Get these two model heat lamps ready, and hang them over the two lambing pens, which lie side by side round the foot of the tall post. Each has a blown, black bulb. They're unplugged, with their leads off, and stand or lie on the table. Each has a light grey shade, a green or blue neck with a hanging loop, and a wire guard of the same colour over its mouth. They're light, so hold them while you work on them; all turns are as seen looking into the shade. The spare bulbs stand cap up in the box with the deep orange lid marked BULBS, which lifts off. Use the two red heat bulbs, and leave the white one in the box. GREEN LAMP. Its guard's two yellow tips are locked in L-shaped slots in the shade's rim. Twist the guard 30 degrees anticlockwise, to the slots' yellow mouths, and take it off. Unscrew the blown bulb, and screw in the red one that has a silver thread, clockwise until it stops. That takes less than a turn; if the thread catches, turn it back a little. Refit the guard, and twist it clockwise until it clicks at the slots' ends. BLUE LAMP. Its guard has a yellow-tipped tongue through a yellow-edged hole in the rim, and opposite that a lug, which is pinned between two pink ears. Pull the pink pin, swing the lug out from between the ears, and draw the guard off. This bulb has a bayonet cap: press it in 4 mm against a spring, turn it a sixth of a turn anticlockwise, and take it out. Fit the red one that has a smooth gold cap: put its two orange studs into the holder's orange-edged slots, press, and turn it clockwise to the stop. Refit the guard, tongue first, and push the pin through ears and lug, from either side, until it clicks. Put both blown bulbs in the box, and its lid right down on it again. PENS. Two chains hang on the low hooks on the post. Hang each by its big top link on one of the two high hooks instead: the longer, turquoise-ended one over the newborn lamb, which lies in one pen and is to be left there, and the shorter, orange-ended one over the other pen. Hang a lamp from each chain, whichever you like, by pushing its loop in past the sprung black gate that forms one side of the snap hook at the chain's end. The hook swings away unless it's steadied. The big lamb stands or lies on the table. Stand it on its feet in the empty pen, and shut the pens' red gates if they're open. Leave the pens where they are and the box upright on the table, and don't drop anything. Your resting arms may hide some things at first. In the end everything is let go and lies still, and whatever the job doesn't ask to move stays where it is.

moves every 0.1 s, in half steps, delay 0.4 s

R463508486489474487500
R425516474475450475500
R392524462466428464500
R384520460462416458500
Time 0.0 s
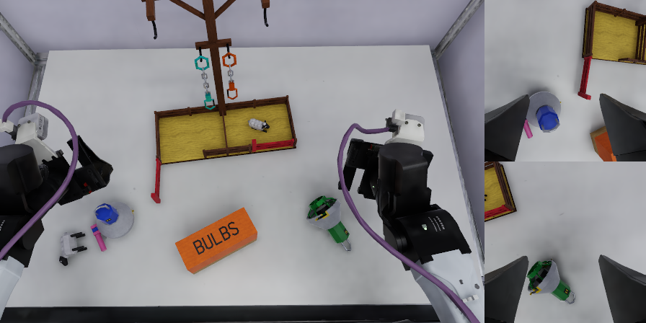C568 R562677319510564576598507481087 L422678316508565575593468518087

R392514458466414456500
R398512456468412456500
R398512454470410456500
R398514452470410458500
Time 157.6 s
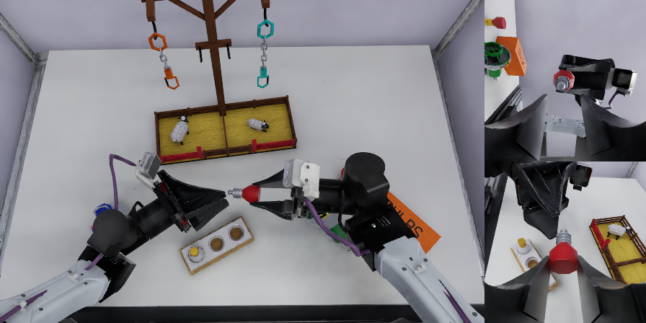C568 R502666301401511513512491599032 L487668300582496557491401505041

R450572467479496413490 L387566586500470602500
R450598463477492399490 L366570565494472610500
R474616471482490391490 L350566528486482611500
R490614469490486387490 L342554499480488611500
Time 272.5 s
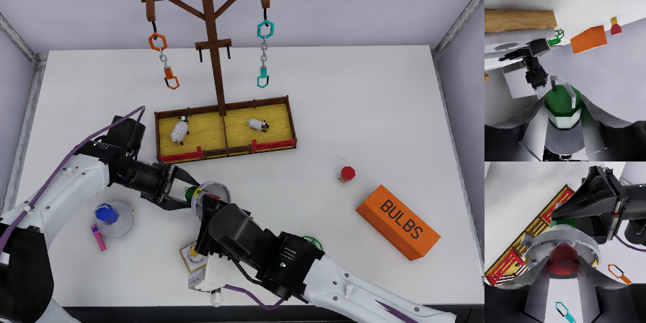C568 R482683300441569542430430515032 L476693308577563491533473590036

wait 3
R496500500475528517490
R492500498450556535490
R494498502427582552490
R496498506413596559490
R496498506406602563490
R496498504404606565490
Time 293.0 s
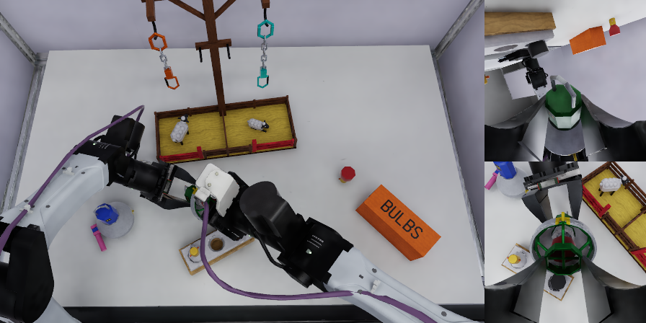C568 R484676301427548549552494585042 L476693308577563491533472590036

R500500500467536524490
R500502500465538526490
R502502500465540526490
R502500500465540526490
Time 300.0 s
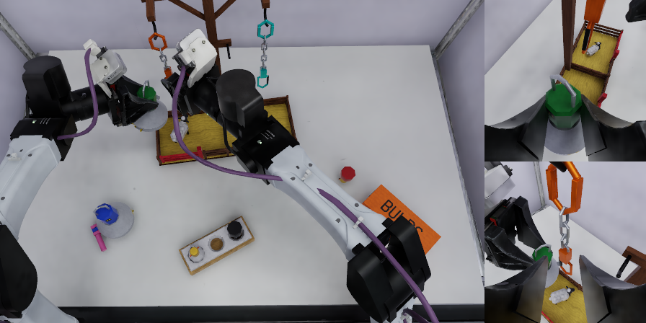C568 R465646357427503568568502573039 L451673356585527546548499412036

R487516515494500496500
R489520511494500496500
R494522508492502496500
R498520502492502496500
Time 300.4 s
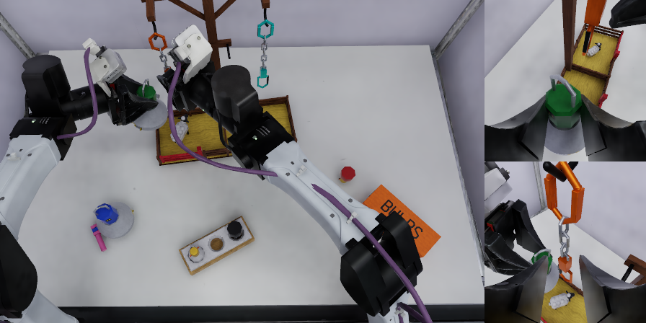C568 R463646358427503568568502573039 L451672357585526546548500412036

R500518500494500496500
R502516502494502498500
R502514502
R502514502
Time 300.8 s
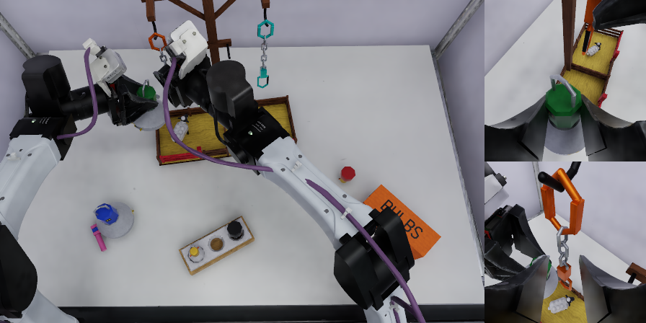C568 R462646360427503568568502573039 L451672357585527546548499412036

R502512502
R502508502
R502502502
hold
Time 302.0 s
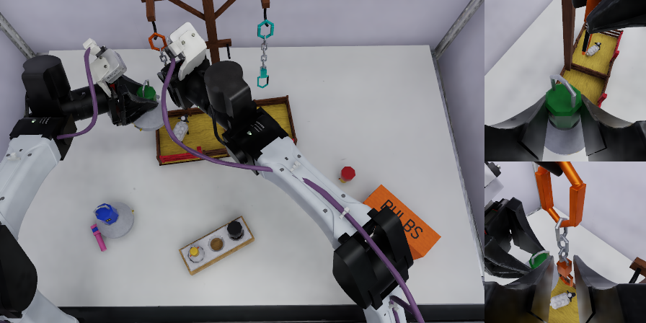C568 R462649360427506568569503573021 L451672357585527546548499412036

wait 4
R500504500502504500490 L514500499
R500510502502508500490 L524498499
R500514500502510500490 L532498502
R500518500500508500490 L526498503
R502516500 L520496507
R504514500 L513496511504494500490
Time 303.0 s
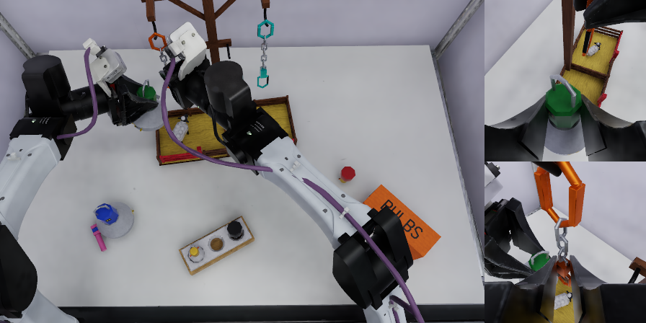C568 R462649360428506569569503572016 L451672356585527546548499412036

R504516500 L515496511506494500490
R502516500 L517496511506496500490
R502516498 L520498509504496502490
R502514498 L516500509
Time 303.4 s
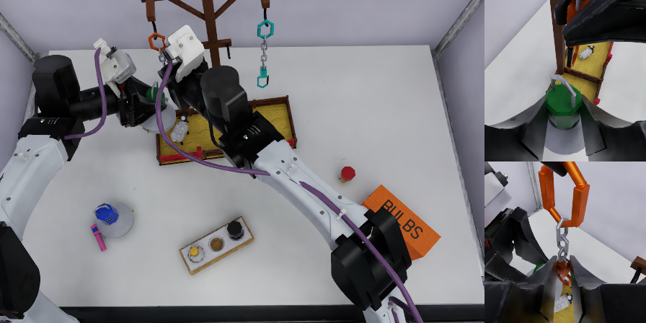C568 R461649360430505572572502570016 L456672355586527544546497411036

R502514498 L510500509
R502514498 L503500510
R502514496 L499500510504496500490
R502516496496500496490 L499500510
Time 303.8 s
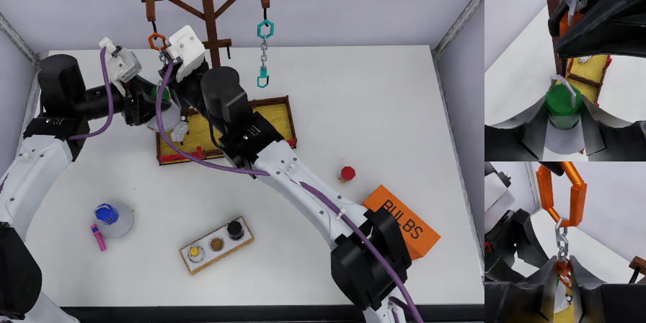C568 R461649361431504572572502569016 L459672356586527544547498412036

R502514496 L499500510
R502514498494500496490 L500500508
R502514496494500496490 L500502506
R502514496494500496490
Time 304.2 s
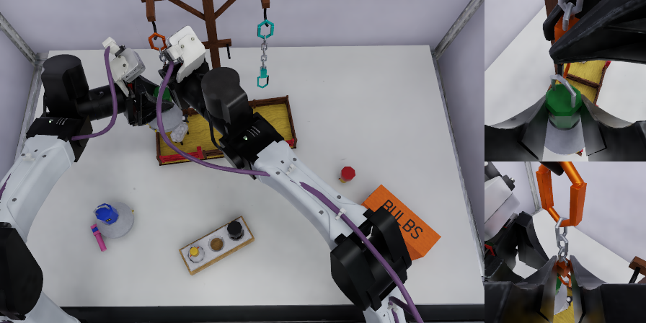C568 R461649361431503572572502569016 L459672356585527545547497412036

R502514496494500496490
R502514498494500496490
R502514498494500496490 L500504496
R500514498 L500504496
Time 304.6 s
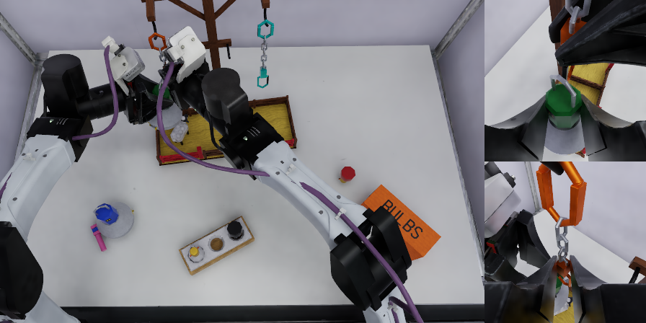C568 R461649361431502572572502569016 L459671357585526546548499412036

R500512500 L500504496
R500510500 L500504496
R500510500 L500504496
R498510500 L500504496
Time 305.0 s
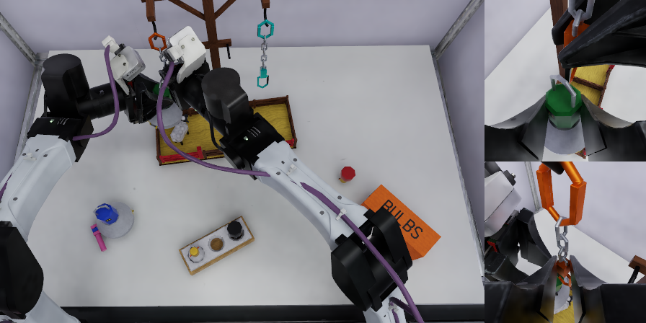C568 R462649361431503572572502569016 L459671357585526547548500412036

R498510500 L500504496
R500510500 L500504496
R500510500 L500504498
R500510502
R500510500
R500510502
R500510502 L498504498
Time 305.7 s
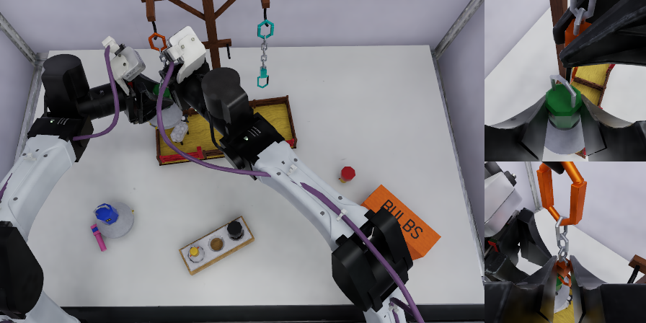C568 R462649360431504572572502569016 L459671357585526547548499412036

R500508500 L498508496
R500508500 L498508496
R500510502
R500510502 L498494502
R498510502 L498492502
R500510502 L498492502
R500510502 L498492502
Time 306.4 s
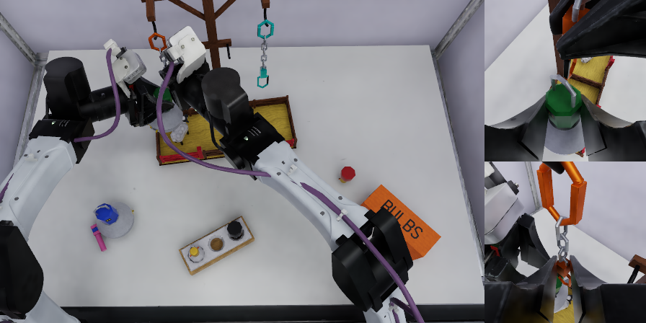C568 R462649360431504572572502569016 L459673356585527546548498412036

R498510502 L498494502
R498510502 L500494500
R500510502 L500494500
R500508502 L500496500
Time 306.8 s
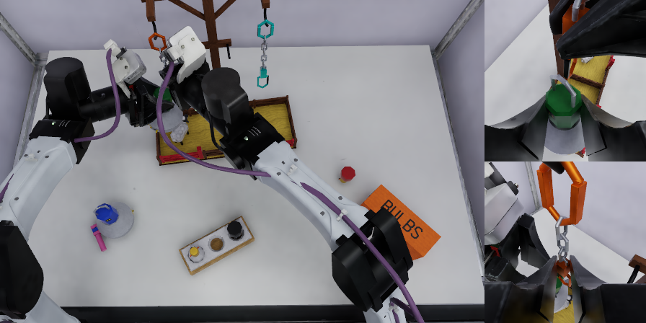C568 R462649360431504572572502569016 L459673356585527546548498412036

R500510502 L500496500
R500510502 L500496500
R498510502 L502496500
R500510502 L500496500
R498508502 L500496500
R500510502 L500496500
R498510502 L500496500
R498508502 L502496500
R500510502 L500496500
R498510502 L502496500
R500508502
R500508502
R500508502 L500496500
R500510502 L500496500
R500510502
R498510502
R498510502
R498510502 L496494502
R498510502 L492490502
R498508502 L492490502
R500508502 L496490500
R498508502 L494494500
R500508502 L494496500
R498510502 L494496500
R498510502 L494496500
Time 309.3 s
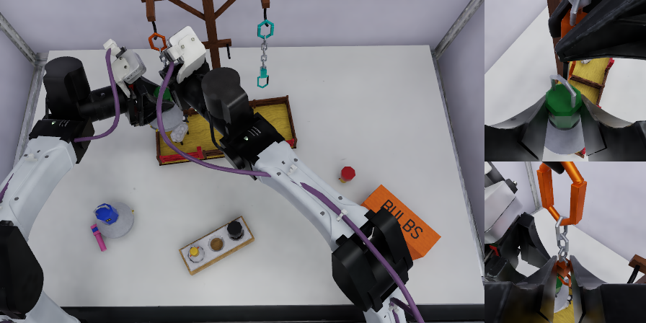C568 R462649360431504572572502569016 L460673356585526546548499412036

R498510502 L494496500
R498508502 L494496500
R500508502 L496496500
R498510502
R498508502
R498508502 L500496500
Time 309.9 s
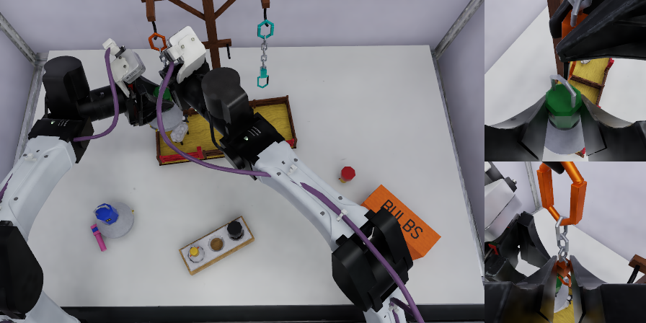C568 R462649360431504572572502569016 L459673356585526546548498412036

R498508502 L500496500
R498508502 L500496500
R500508502
R500510502
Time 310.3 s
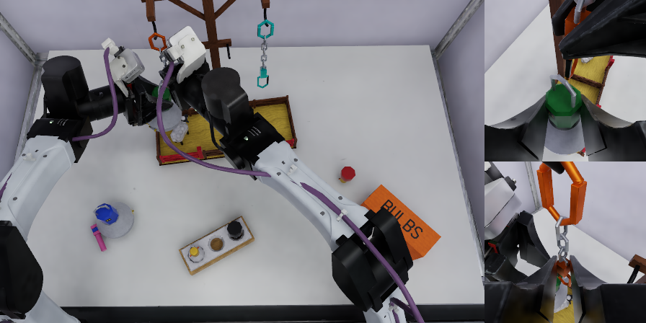C568 R462649360431504572572502569016 L459672356585526546548498412036

R500508502
R498508502
R498508502
R500508502
R498510502
R496508498 L510500497
R492510496498498498490 L520500493500504500490
R492510496 L520500493
R490510493 L520502493
R488508491 L527502491500504500490
R488510493 L525502491
R486510491498496500490 L527502491500504500490
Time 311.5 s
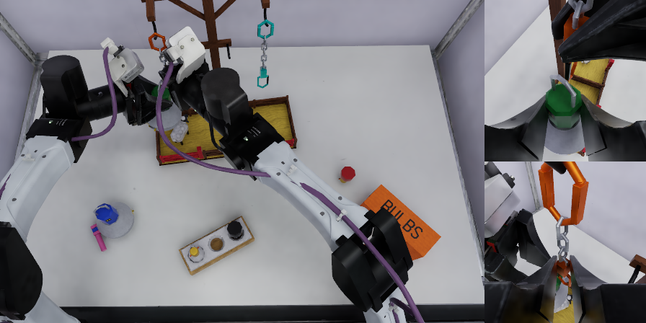C568 R461649360431504572572502569016 L459672356585526546548499412036

R483510489498494500490 L531504490500506500490
R483508487498494500490 L531504490500506500490
R483508487498494500490 L531502490500506500490
R483510489498494500490 L529502490500506500490
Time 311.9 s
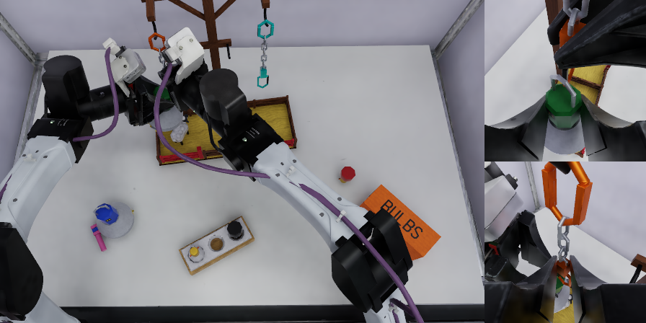C568 R461649360431504573573502569016 L460672356585526545547499412036

R483510489500494500490 L529502490500506500490
R483510489500492500490 L529502490500506500490
R481508489500492500490 L527506489500506500490
R483508489500492500490 L525508491
R483508489500494500490 L516510493
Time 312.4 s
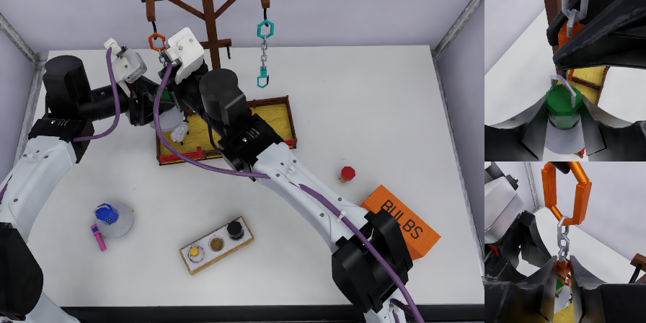C568 R461649360432504573573502568016 L460672356585526545547499412036

R483508489 L510512495
R482510491 L510512495
R483508489500494500490 L510512495
R483508489500494500490 L510512495
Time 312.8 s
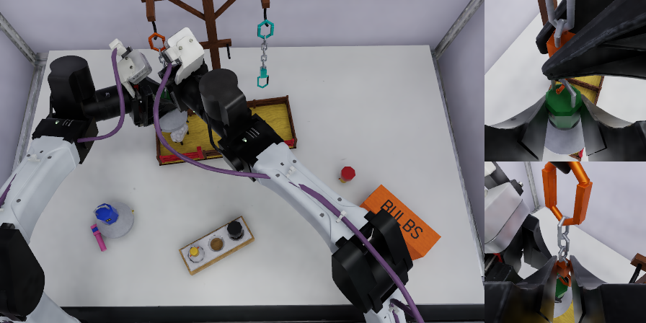C568 R461649360432504573573502568016 L462672355585527545546499411036

R483510489500492500490 L510512495
R483508489500492500490 L510512495
R483508489500492500490 L508512494
R483510489500494500490 L508512494
R483510489500494500490 L504506496
R481508489500492500490
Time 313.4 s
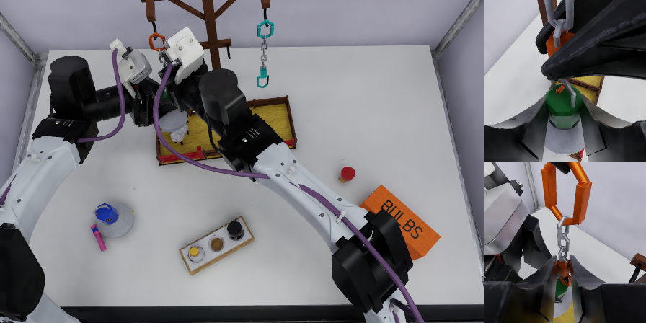C568 R461649360432505573573502568016 L462672356586526545546500411036

R481508489500492500490
R481508489500492500490
R488508495500494500490 L502508506500498498490
R494510500 L504512508
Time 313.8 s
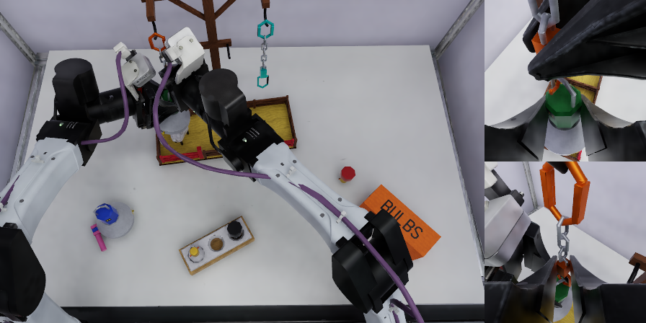C568 R462649360432505573574502568016 L464673355586527544545499411036

R498508504500496500490 L505514510500496496490
R500510506 L505518512498494496490
R504508508 L507522516498494496490
R505508510500498500490 L507524518496492496490
R504508508 L505524516494492498490
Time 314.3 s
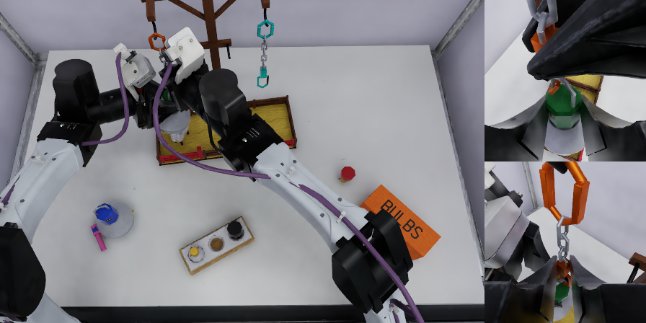C568 R462649360432505574574502568016 L464673355586526544545501411036

R500508504 L499524512494492500490
R498510504 L493528512494492496490
R498510504 L487532513496492492490
R498510504 L487530513494492492490
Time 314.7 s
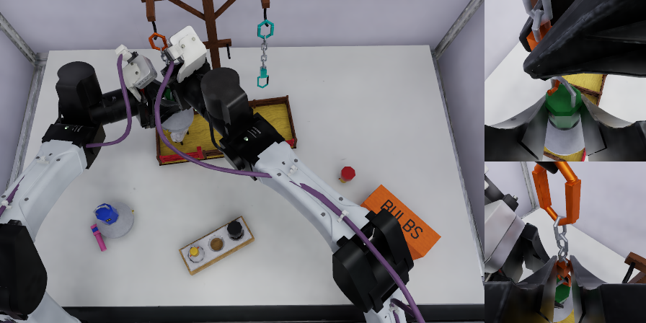C568 R463649361433505574574502567016 L465673356587522544545502411036

R498510504 L487530513492492494490
R498510504 L485526513490492497490
R498510504 L483526513490492499490
R498510504 L483526513490492499490
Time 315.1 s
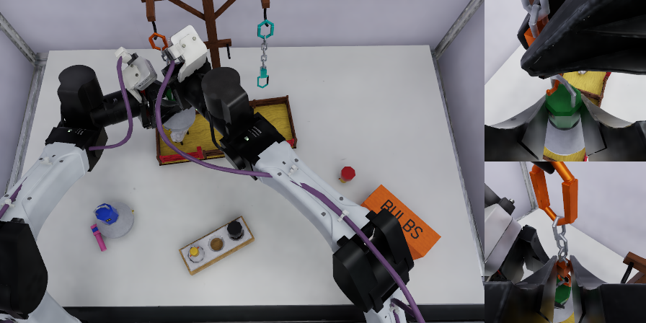C568 R463649361433505574574502567016 L466674356587519545546503411036

R498508502 L483526513492492500490
R496510502 L483524513492492500490
R496510502 L485520511492492502490
R496510502 L488518507494492502490
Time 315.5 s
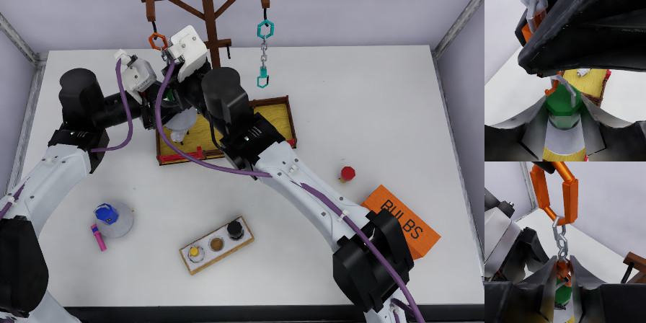C568 R463649361433505574574502567016 L466674356588517545545502411036

R498510502 L490512505496494502490
R500510504 L490510505496494502490
R500510504 L492508504496494502490
R500510504 L492508504
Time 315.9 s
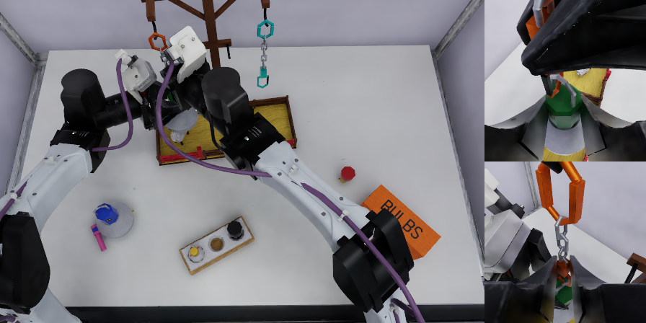C568 R462649360431505572573502569016 L466676357588517545545500411036

R500510504 L496506502
R502510502
R502510502
R500510500
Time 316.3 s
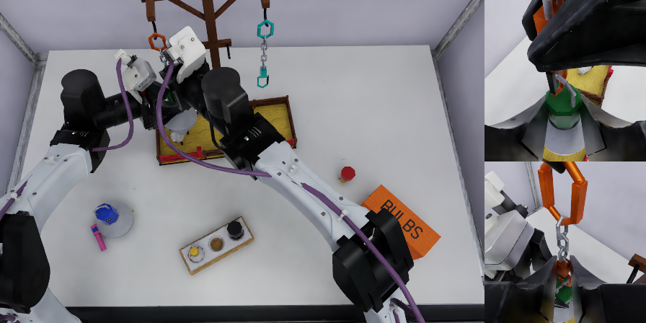C568 R462649360431504572572502569016 L465677357587518546547500412036

R500510500
R500510500
R502510502
R502510502
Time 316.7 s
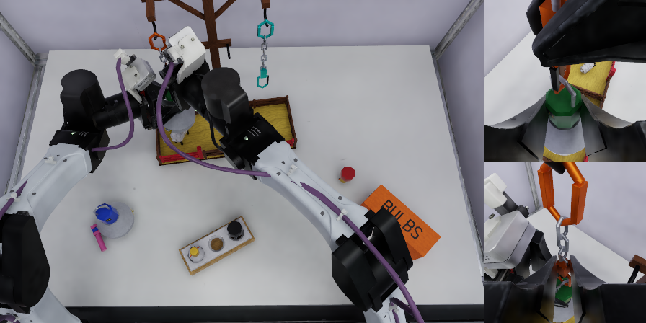C568 R462649360431504572572502569016 L465677358586519548549499413036

R502510502
R500510500
R500510500
R500510500
R502504500
R502498502
R502498500496500498525
R500496500498500500525
R500496500498500500522
R500454502510500509500
R502406500519500517500
R498392500523500519500
R498394500523500519500
R515392481523498519500
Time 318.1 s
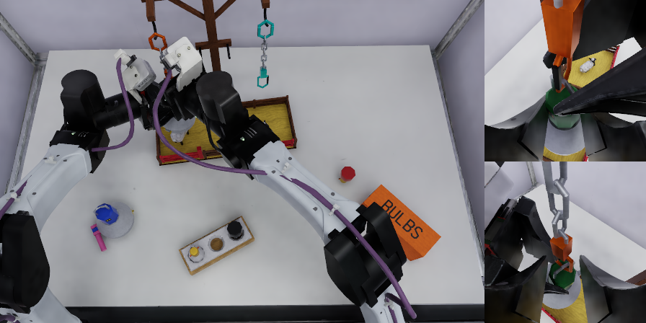C568 R462662361432518571573503568040 L465677357586519547548499413036

R530394468523500519500
R538404456519500517500
R536422458517500515500 L500498500502502498490
R530446470513500511500 L500496500502502496490
R523472477508500508500 L502496502504502494490
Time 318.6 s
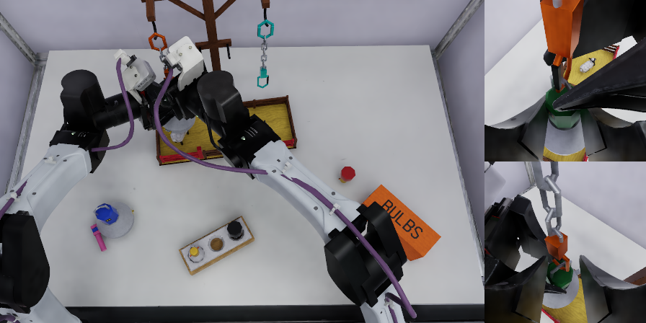C568 R463660360432517572573503568040 L465677357586519547548499413036

R521482483506500506500 L502496502504500494490
R519482485506502506500 L502496504506500494490
R521474487508502506500 L502496506506500494490
R521468487508502506500 L502496506506500494490
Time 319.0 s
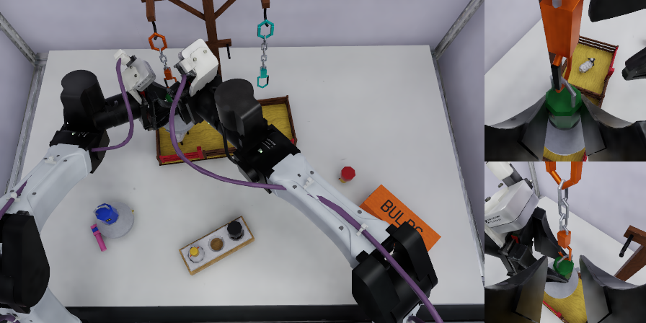C568 R468651353431509572572502569040 L465677357586519547548498412036

R521464489510502507500 L502496508506500494490
R516466495510502507500 L502496508507500490490
R514472499508502506500 L504496506509500486490
R510476503508502506500 L502496506507500488490
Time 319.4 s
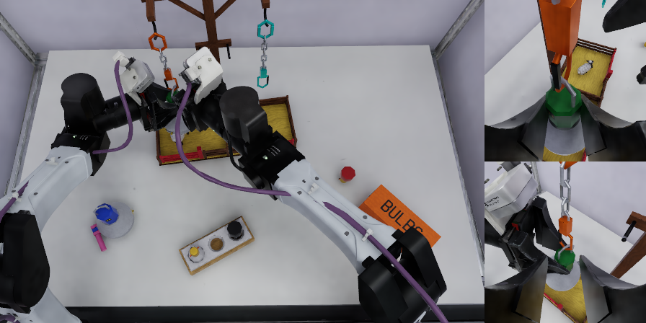C568 R470653351430511571572503570040 L465677357587516547548498412036

R510480503506504506500 L500496504504500492490
R510480503506504506500 L496496504
R510480503506502504500 L496496504
R508480500506502504500 L494498504
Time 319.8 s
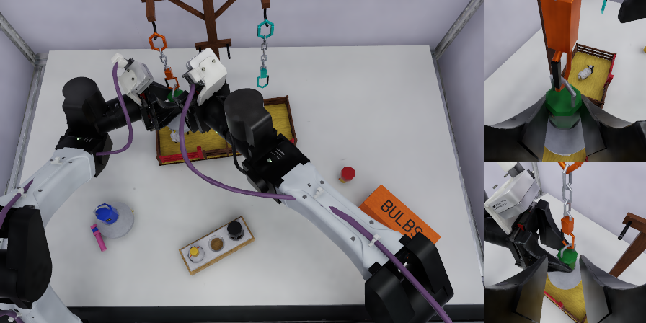C568 R471651349430510571571503570040 L466677358588511547547498412036

R506480500506502504500 L494498504
R504486500 L494498504
R500494500 L496498504
hold
